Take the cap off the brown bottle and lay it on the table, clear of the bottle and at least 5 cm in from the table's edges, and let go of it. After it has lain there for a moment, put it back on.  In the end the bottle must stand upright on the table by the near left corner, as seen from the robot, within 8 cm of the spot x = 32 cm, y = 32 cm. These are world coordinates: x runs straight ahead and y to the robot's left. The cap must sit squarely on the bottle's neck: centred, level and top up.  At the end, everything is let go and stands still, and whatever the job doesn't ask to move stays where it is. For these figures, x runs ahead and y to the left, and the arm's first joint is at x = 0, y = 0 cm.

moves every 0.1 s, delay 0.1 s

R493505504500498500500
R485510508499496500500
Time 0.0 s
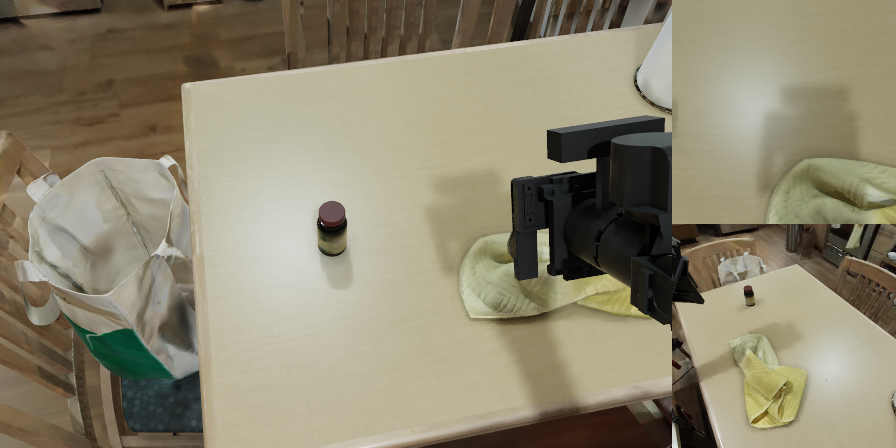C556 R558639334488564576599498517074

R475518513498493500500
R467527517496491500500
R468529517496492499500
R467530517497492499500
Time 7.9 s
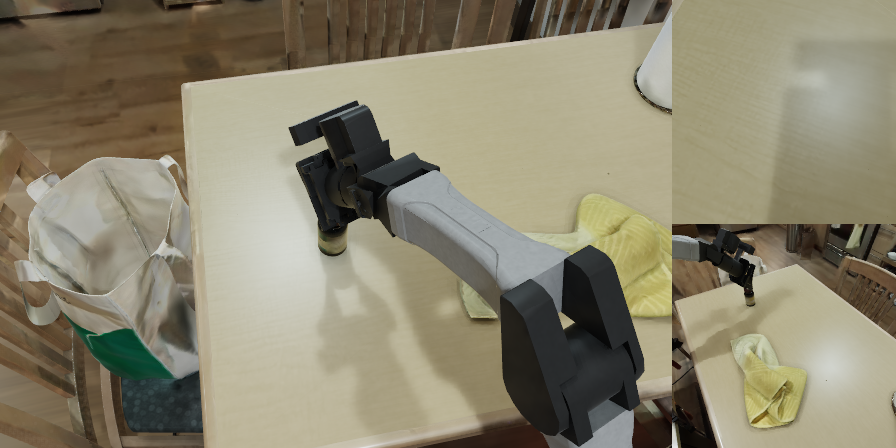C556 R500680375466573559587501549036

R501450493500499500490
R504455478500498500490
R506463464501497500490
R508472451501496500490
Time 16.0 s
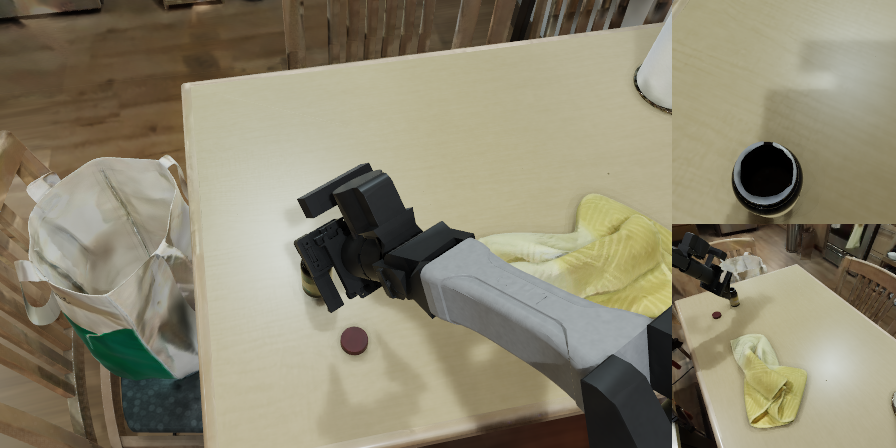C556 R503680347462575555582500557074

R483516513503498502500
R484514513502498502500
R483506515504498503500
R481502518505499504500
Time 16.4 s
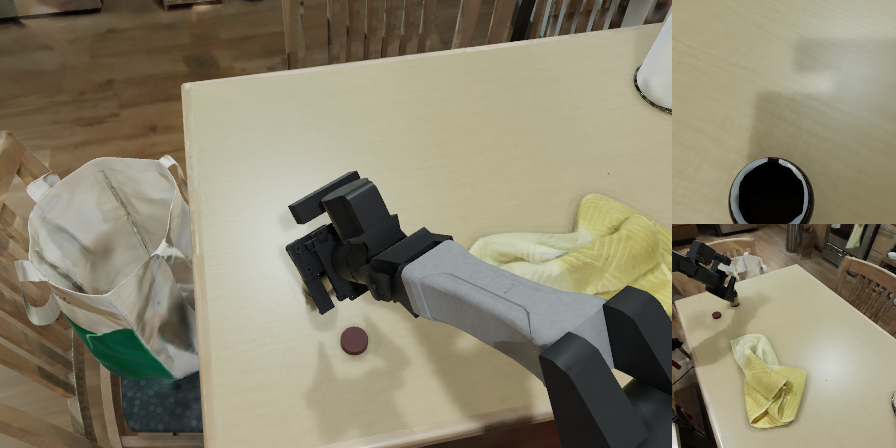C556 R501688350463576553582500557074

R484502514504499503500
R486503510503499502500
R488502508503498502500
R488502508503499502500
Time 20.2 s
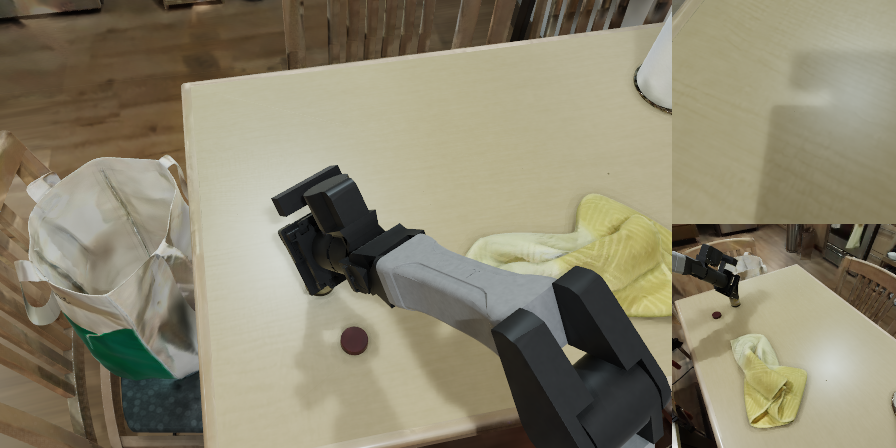C556 R494692357460572556581500558044

R501500500500500500491
R501500500500500500491
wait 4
R501490500
R501480500
R498464491500498499490
R494447483500496499490
R488446472501494501490
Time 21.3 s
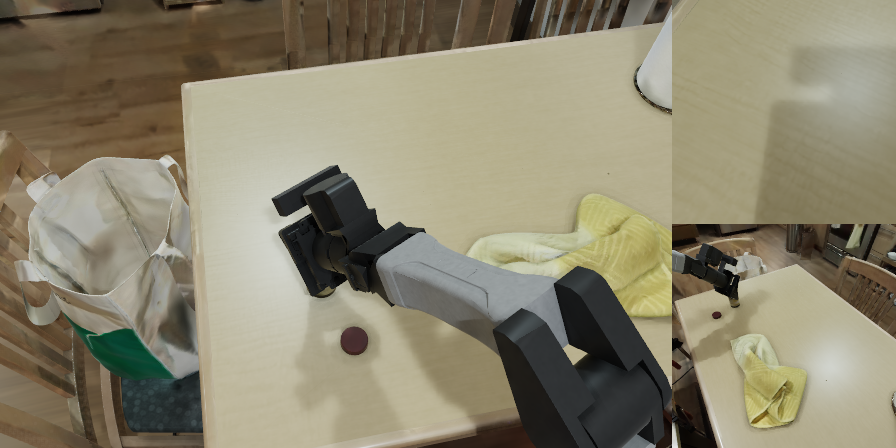C556 R496691354462576552581500558044

R479446467505492503490
R477453464506491505490
R480468460505490503490
R482479460503490502490
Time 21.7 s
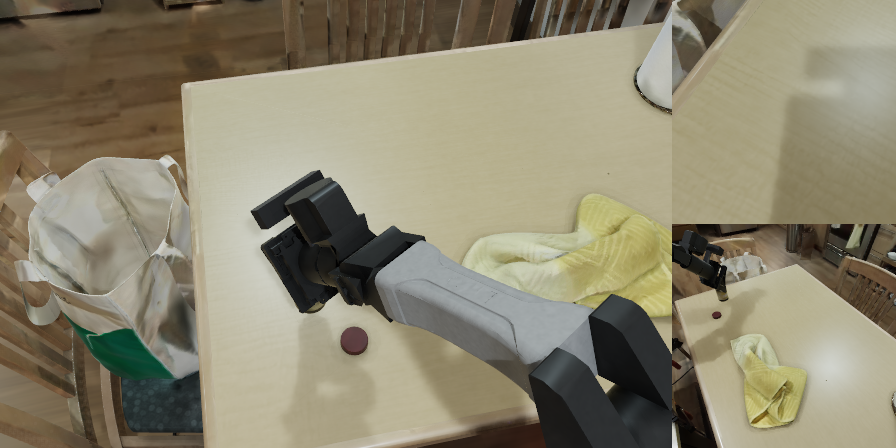C556 R490682342456575549575500566044

R482481462503491503490
R481480463504490504490
R479478464505490505490
R478477466506490506490
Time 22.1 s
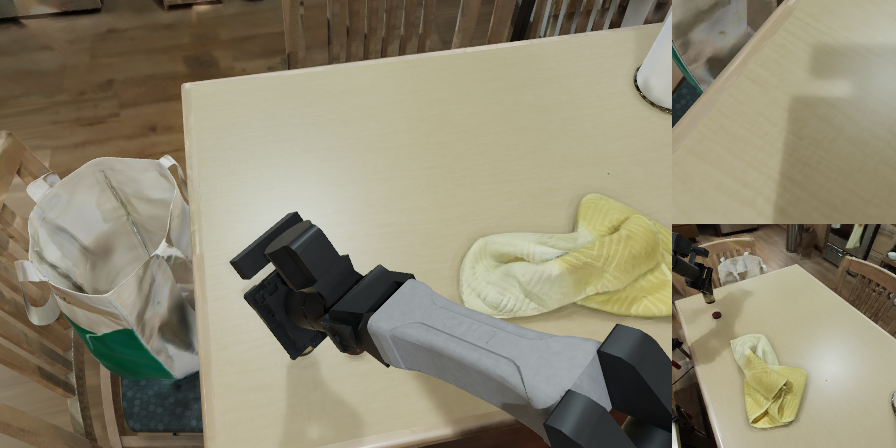C556 R487684326454578542568500574044

R478485474506491507490
R480492482506493508490
R483496490506495508490
R484494495506496508490
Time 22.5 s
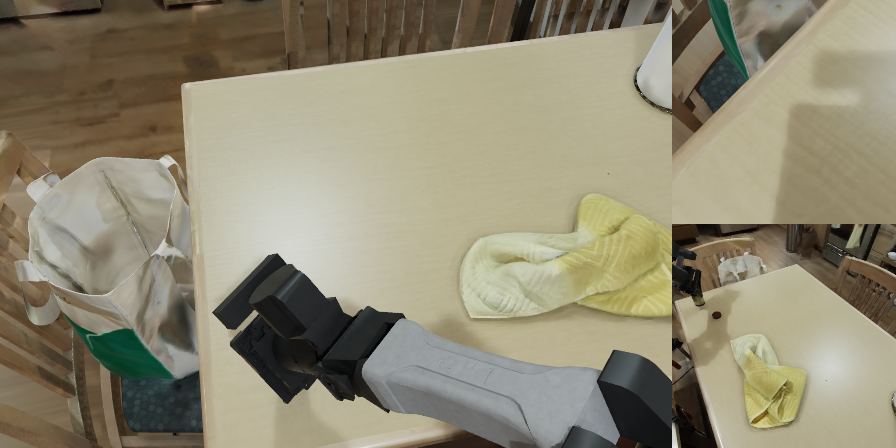C556 R484689316451579538561500579044

R482488499507497508490
R482487504507498508490
R483488506506499508490
R486491507505499507490
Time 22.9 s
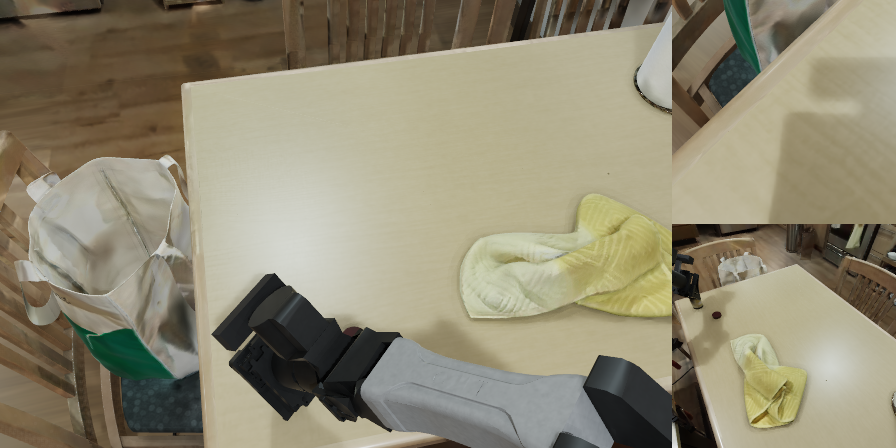C556 R482691314448577538559500580044

R488494507505499506490
R489496506504499505490
R490498506504499505490
R491500505503499504490
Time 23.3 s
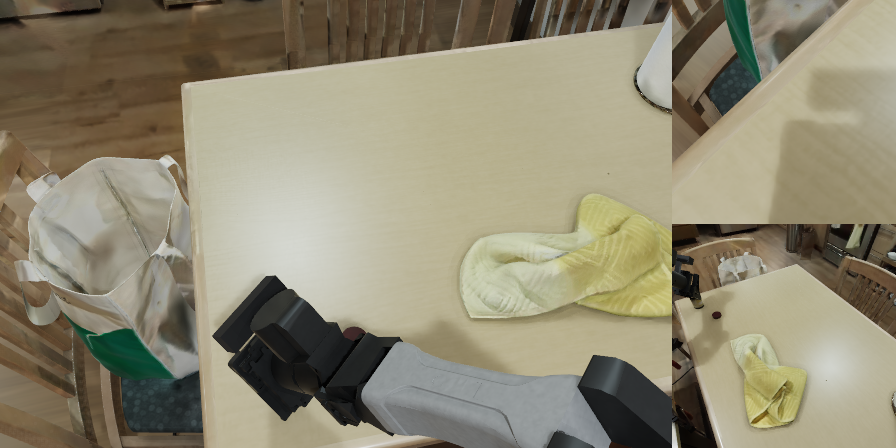C556 R481692315446575539559500580044

R492500504503499503490
R494500503
R496499502
R496499501
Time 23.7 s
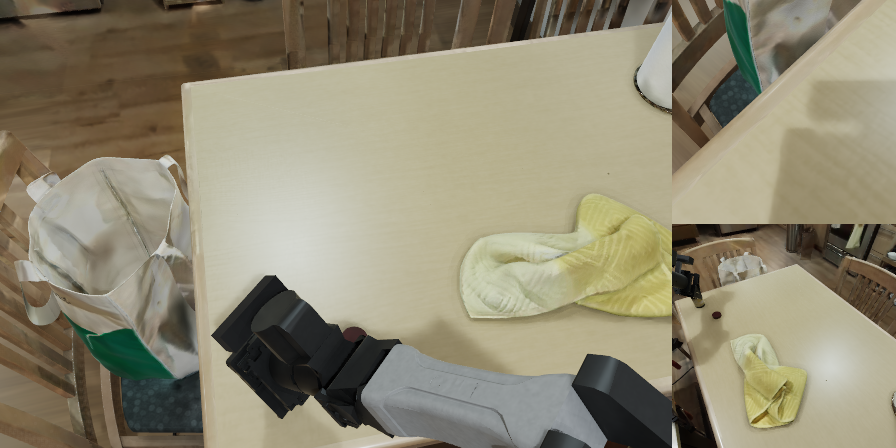C556 R480692316445573540559500580044

R497499501
R497500501
R497499501
R497499501
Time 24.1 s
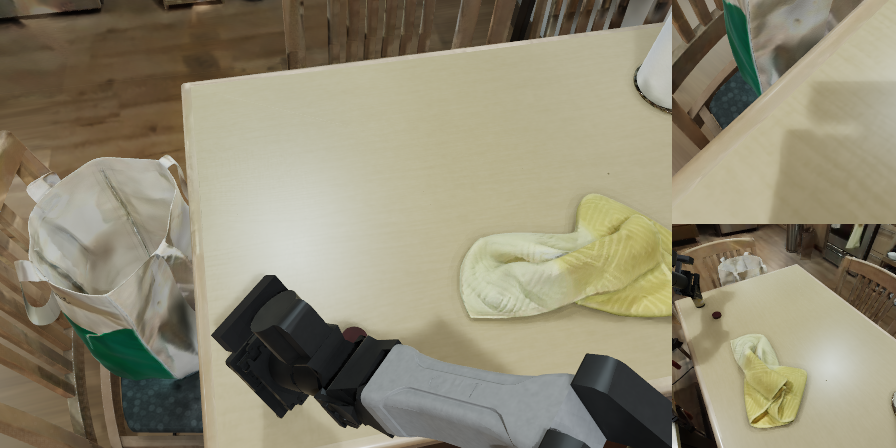C556 R480692316444573541559500581044

R498499500
hold
hold
R499499500500500500516
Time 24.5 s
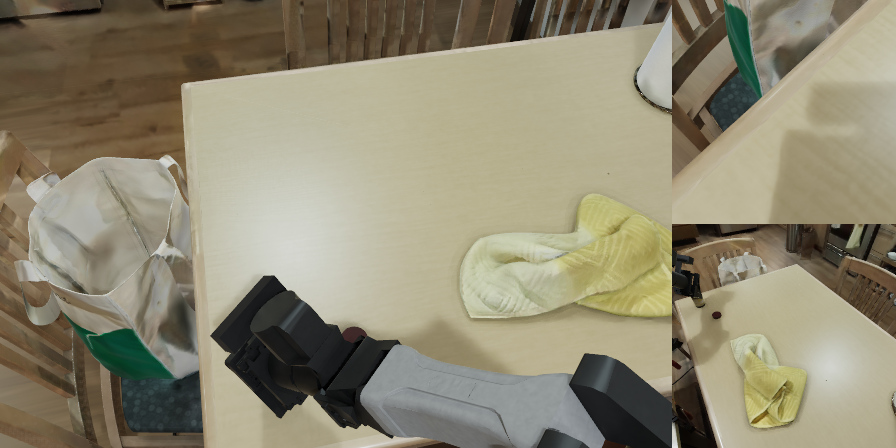C556 R480692316444572541559500581044

R499499500500500500516
R499500500499500500514
R499497501
R499495502
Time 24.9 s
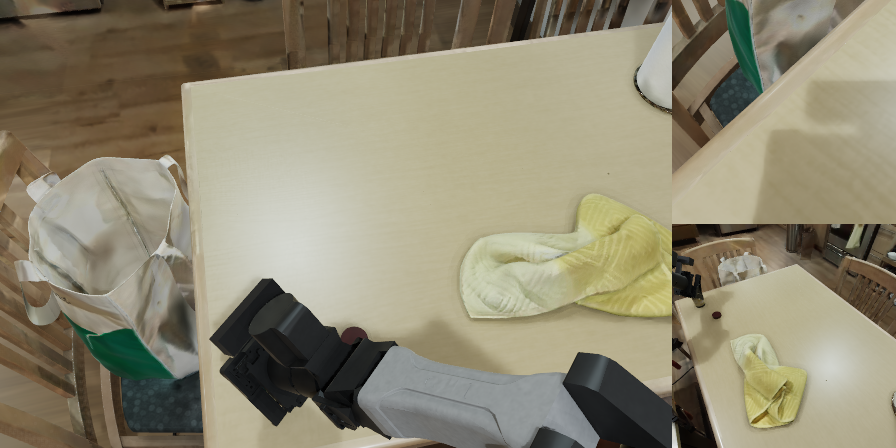C556 R480693316445573540559500581060

R499494502
R499495502
R507494496500501501514
R516494490500501501514
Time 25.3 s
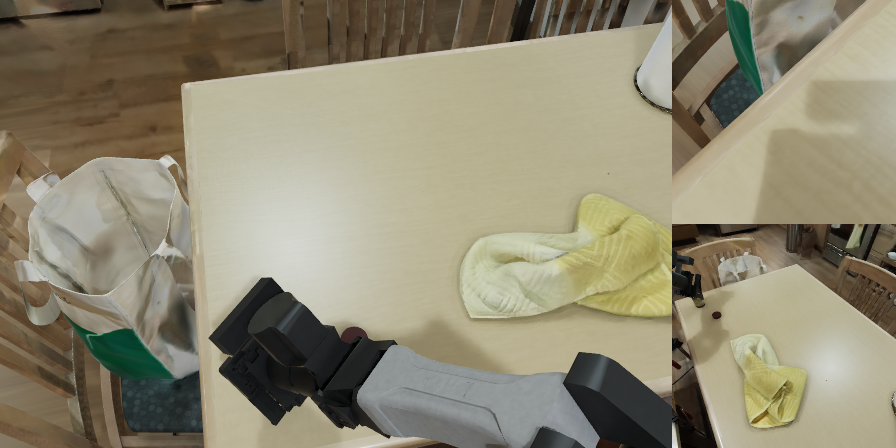C556 R480693316445573540559500581067

R529493482500501501507
R538492477
R537492477
R538493487501504502500
